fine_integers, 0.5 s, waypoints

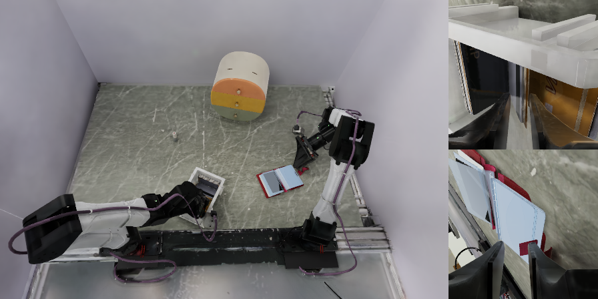R 292 -309 34, -27 74 -61, 21 -58 -79, 24. L 166 75 46, 40 -61 -69, -67 32 -67, 16. Camera -175 35 938, 51 -5 -86, -3 -100 4
29170,-30864,3434,-22042,-3828,1893,2387,16615,7507,4564,-13202,24918,-12127,1583

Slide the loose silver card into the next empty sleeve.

29170,-30871,3427,-22040,-3836,1891,2446,16953,6992,5377,-13114,24652,-12703,1700
